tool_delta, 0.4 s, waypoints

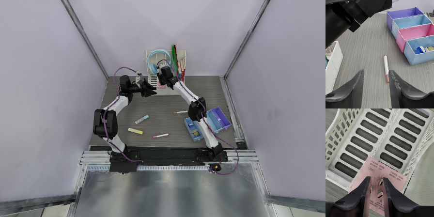R -39 812 739, -41 55 73, 87 0 49, 16. L -74 693 546, 100 0 5, 5 -3 -100, 30. Camera 966, -3 86 50, 100 3 0

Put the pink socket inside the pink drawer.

R558498439502518499484 L500500500500500500499
